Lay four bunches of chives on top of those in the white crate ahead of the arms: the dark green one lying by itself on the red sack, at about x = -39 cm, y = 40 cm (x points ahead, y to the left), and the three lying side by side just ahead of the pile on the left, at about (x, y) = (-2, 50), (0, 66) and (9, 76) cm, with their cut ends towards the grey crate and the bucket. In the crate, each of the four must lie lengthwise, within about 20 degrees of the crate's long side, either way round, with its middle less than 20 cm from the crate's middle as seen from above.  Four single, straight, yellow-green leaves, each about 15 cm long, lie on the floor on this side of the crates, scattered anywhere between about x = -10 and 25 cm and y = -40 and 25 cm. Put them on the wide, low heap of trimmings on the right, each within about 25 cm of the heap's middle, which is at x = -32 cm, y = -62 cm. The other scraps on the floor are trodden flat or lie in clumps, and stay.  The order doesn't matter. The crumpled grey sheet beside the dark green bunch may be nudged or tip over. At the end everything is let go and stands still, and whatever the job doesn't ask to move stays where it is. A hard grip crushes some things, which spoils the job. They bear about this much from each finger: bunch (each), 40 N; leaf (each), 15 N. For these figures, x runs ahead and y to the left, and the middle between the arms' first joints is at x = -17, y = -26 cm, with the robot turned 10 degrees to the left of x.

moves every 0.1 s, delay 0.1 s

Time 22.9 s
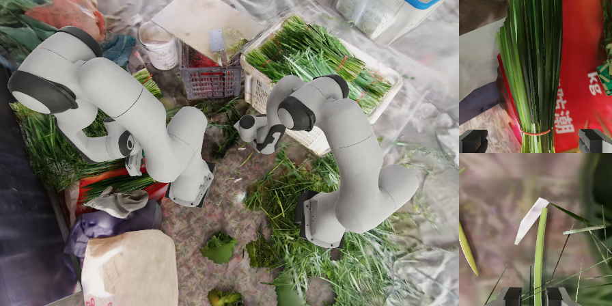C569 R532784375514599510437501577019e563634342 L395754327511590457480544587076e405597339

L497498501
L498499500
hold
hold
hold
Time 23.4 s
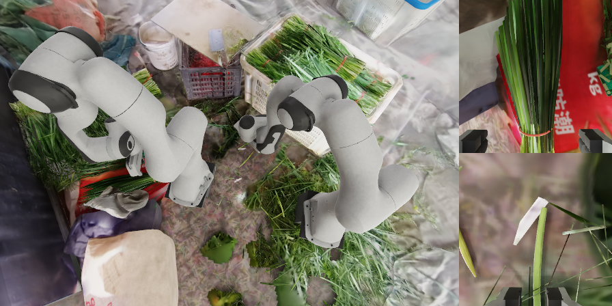C569 R532784376514599511437500577019e563634342 L395754327511590457480544587076e404598339

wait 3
R500504501500502500500 L491504496500499500500
R500508502500504500500 L483508492499498500500
R499510502 L472515486498496500500
R499508501 L469520483498495499500
R499504501 L478525484499497499500
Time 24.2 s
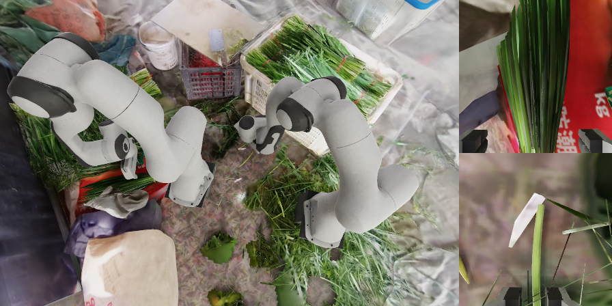C569 R532787376514598510439500579019e562636343 L386757323512589456476546586076e401602338

R499503501 L491529485
R499504501 L502528488
R499504500 L501524489
R499503500 L500519491
R499503500 L502517492
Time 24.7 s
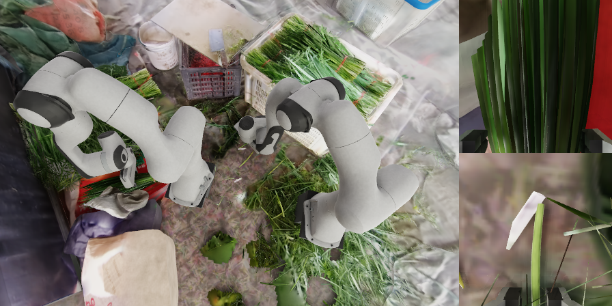C569 R532788376514598510439500579019e562638343 L383771315514588455475547585076e392615339

R499502500 L501510496
L500504498
R499500501500500500491 L500502500500499500491e501503505
R499501500500500500491 L500502499500499500495e500503505
R500501500 L500502500500500500491
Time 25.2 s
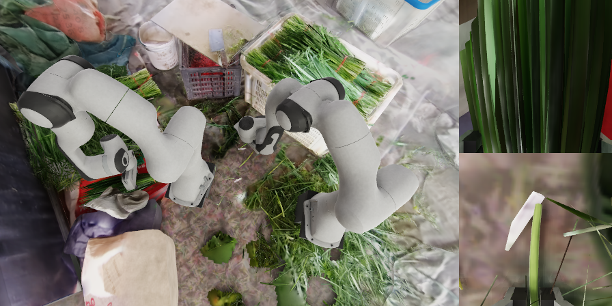C569 R532788376514598510439500579008e562638343 L383773314514588455475547584074e391618340

L500502500500500500491
L500501500501500500495
L500501501501500500491
L500501501500500500495
L500501501500500500495
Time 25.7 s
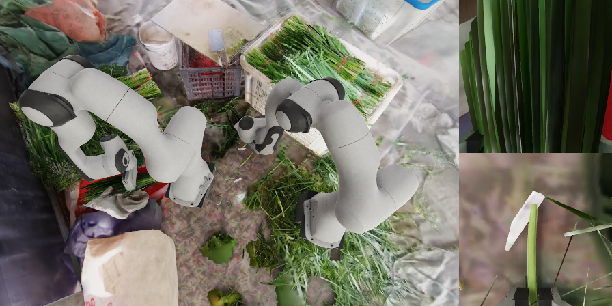C569 R532788376514598510439500579007e562637343 L384773314514588455475547585070e391618341

R500493500 L499494504500500500495
R500486500 L498487508500500500506
R500473500 L496472515
R501466499 L495461519
R501471498 L497462513
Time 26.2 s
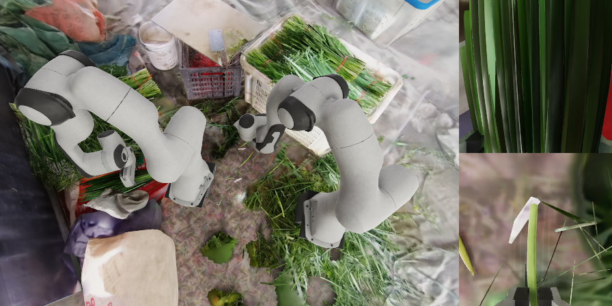C569 R531781376514598511439500579007e563633342 L382767318513589456475546585070e394613340

R502479498 L499471509
R501492498 L501487503
R501497499 L501495500
L501497498
L501497498
